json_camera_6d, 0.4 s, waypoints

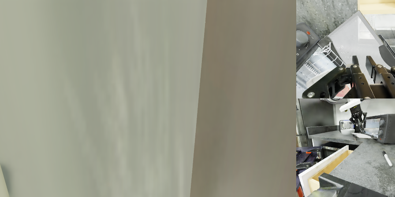R -141 4 899, -28 71 65, 5 68 -73, 21. Camera 546, 0 -88 -47
{"arm": {"position": [-0.141, 0.004, 0.899], "rotation": [0.960, 0.170, 0.223, 0.049, 0.682, -0.729], "gripper": 0.021}}

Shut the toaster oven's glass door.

{"arm": {"position": [-0.077, 0.046, 0.893], "rotation": [0.793, 0.575, -0.203, -0.513, 0.449, -0.732], "gripper": 0.004}}
